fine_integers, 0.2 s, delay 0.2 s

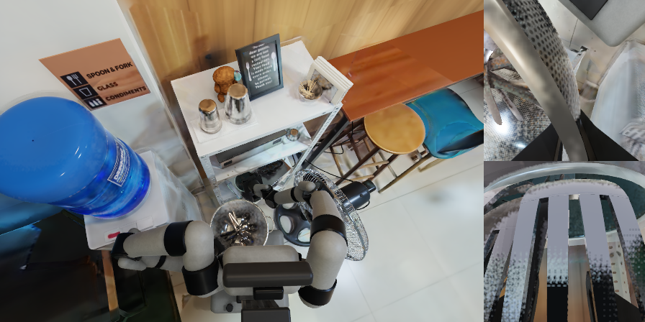R 427 12 -543, 70 35 -62, -42 91 5, 41. L 94 156 -545, 35 -21 -91, -53 76 -38, 11. Camera 36 56 680, 36 -2 -93, -3 -100 1
42655,1192,-54323,-4567,22150,2879,4111,9371,15560,-54457,-8975,26872,-4540,1135

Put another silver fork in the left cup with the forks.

42163,1135,-52757,-5637,22864,2752,4236,9368,15556,-54455,-8980,26871,-4554,0
